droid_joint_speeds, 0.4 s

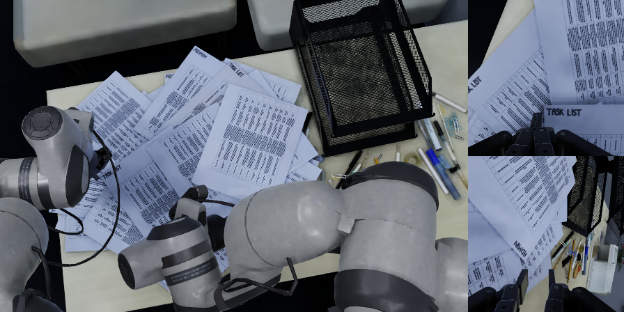R joints 15 24 42 -130 -49 93 74, 323 -95 112, 22 -79 -58, 16 -55 82, 28. L joints 5 15 -12 -133 6 146 -34, 516 246 84, 0 0 -100, 38 -93 0, 0. Camera 145 4 1261, 27 -7 -96, -27 -96 0

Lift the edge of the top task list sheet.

[0.13, 0.16, -0.05, 0.11, -0.02, -0.15, 0.10, 0.68, -0.02, 0.09, 0.01, 0.04, 0.03, 0.04, -0.03, 1.00]
